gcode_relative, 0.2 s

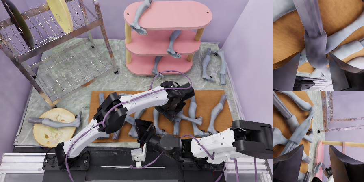R 130 -7 126, 48 85 -22, 27 9 96, 52. L 226 -197 50, 22 -14 -96, 70 -66 26, 59. Camera -184 19 944, 52 -2 -86, 0 -100 3

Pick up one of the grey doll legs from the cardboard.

T1 G91 G1 X0.0 Y0.0 Z0.0 A0.0 B0.0 C0.0 S52.3
T2 G91 G1 X-0.2 Y-0.1 Z0.2 A0.0 B0.0 C0.0 S59.8
